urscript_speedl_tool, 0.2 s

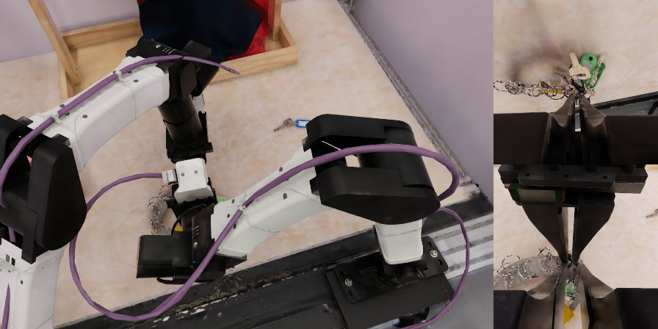R -91 640 340, -13 19 97, 98 -10 15, 14. L -99 640 368, 11 99 -3, 99 -10 11, 6. Camera 724, -1 85 52, 100 1 0

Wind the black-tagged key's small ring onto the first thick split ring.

speedl(in_tool([0.010, 0.016, -0.061, -0.09, -0.03, -0.14]), a=5) # right
rq_move(195) # right
speedl(in_tool([-0.001, -0.004, 0.004, 0.04, -0.01, 0.00]), a=5) # left
rq_move(255) # left
